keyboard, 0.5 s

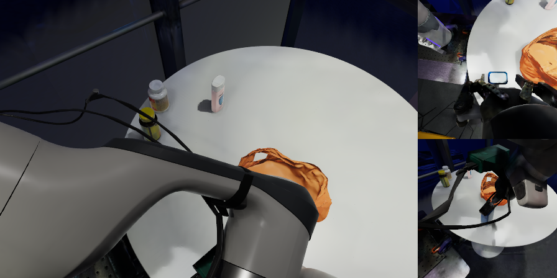R 44 664 124, -29 89 35, 77 0 64, 87. Camera 770, 0 85 53, 100 0 0

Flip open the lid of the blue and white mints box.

-
